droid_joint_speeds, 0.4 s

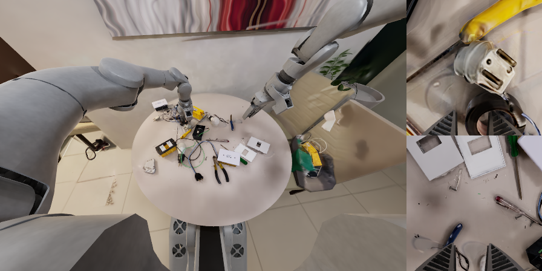R joints 92 -48 -154 -108 -52 44 6, 518 -214 210, 25 22 -94, -46 88 8, 33. L joints -37 11 125 -40 12 -31 -48, 683 156 22, 26 9 -96, -34 94 0, 33. Base. Head 0 51. Camera 46 25 625, 63 0 -78, 0 -100 -1

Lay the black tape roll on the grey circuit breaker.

[0.00, 0.00, 0.00, 0.00, 0.00, 0.00, 0.00, 0.71, -0.01, 0.02, 0.01, -0.09, 0.02, 0.06, 0.00, 1.00, 0.000, 0.000, 0.000, 0.00, 0.00]
